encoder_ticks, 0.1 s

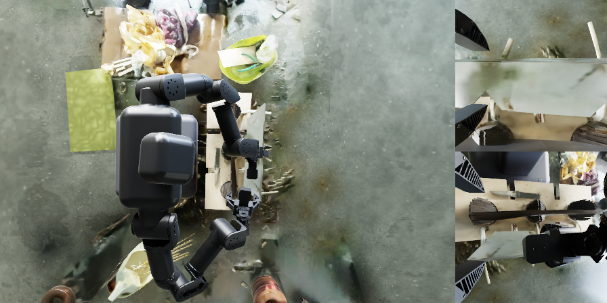R joints -13 -57 39 -129 2 49 59, 322 -161 239, 3 44 -90, 100 -7 0, 94. L joints -41 14 -83 -81 -20 63 -45, 401 21 70, 17 -4 -98, -98 5 -18, 80. Camera 213 11 1996, 2 1 -100, 100 1 2
1895,1398,2493,578,2071,2606,2720,94,1583,2205,1104,1129,1824,2765,1532,80

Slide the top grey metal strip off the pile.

1895,1398,2493,578,2071,2606,2720,94,1588,2194,1109,1155,1828,2749,1542,79
